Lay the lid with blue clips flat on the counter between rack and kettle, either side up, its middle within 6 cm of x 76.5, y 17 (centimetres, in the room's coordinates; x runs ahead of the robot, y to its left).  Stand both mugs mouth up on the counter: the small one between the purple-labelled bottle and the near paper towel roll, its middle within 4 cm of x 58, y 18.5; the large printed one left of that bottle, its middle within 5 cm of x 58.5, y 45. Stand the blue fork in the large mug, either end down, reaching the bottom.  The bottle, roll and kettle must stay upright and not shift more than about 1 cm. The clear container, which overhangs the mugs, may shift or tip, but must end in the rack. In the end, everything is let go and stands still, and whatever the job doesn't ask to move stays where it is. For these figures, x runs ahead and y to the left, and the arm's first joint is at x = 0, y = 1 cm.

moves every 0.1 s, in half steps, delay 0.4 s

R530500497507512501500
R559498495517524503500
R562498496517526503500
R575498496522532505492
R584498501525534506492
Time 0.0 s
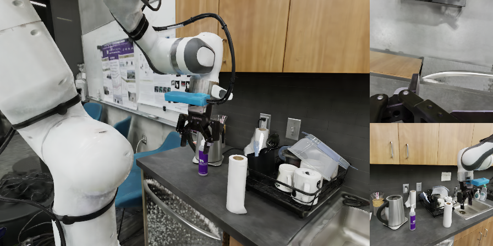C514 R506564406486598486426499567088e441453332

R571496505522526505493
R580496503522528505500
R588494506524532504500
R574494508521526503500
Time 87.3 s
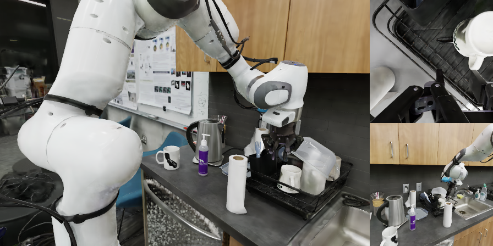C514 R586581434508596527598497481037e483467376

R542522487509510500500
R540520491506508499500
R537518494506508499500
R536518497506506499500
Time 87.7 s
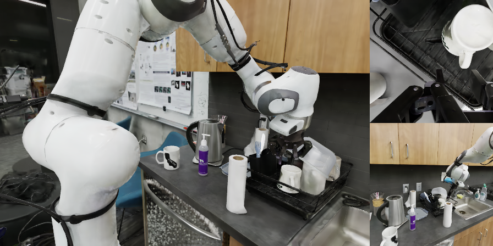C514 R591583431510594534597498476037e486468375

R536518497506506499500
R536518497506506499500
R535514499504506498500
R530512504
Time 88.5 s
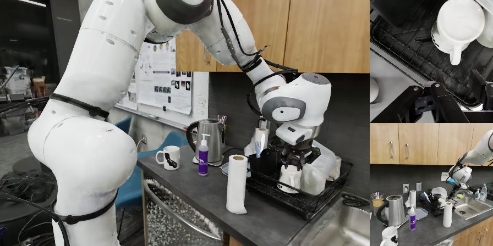C514 R595586427511591539596500471037e489469374

R520508504
R512506503
R505502502
hold
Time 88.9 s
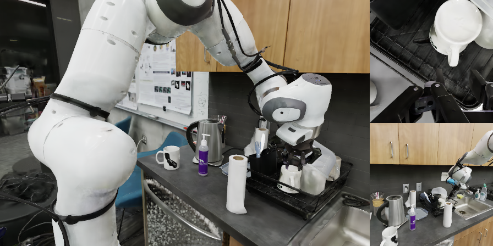C514 R596586427512591540595500470037e490470375

R497496499
R496494500
R495496498
R495496498
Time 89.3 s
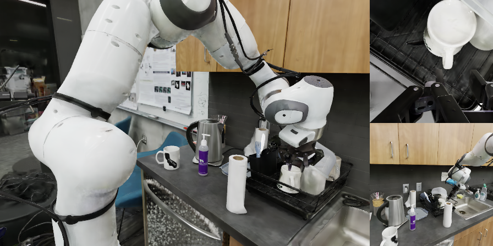C514 R599588428513591539595499470037e491472376

R495496498
R495496498
R493496499
R493496499
R498516505
R501538513
R504556518501502502500
R510572522
R518578520
R525574521
R527558516497500495500
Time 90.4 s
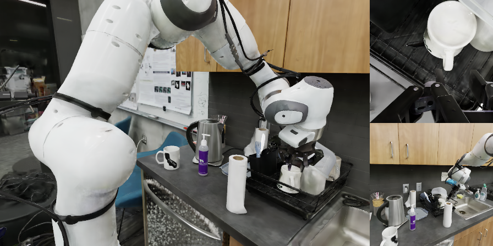C514 R598589429513591540595500469037e492473376

R526550514497500493500
R526542514497500493500
R523532511497500495500
R522532510497500495500
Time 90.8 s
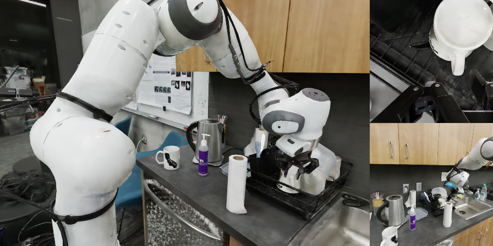C514 R597598431510591540595503469037e495477380

R522530510499500494500
R521530508499500494500
R521532508499500494500
R521532508497500495500
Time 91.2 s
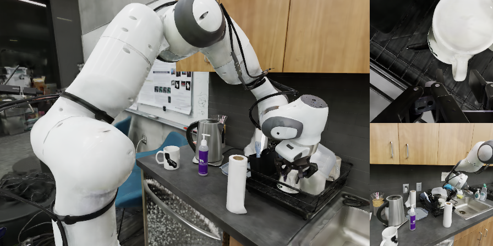C514 R598602433510591540595503469037e497480381

R519532509497500495500
R519528507497500493500
R518522505497500493500
R517518503497500495500
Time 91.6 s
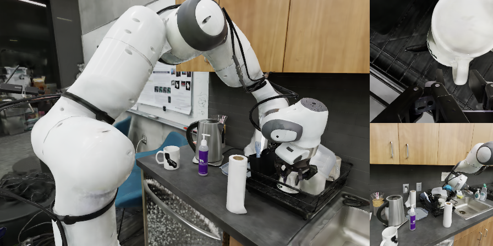C514 R599604433510591540595503469037e498481382

R517516503497500495500
R517514503499500494500
R516514501497500495500
R514514502
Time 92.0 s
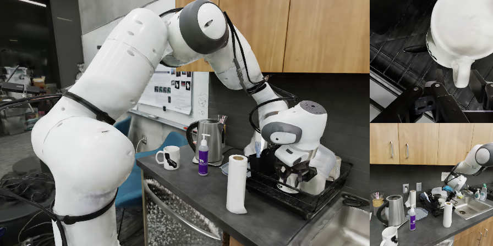C514 R599606434510591540595503469037e499483383

R510512502
R505506502
hold
hold
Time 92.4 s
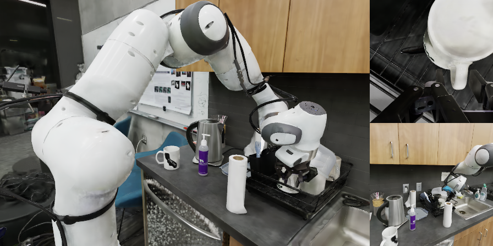C514 R600607434512591539595501468037e499483383

R499496498
R499496498
R497496499
R497496499
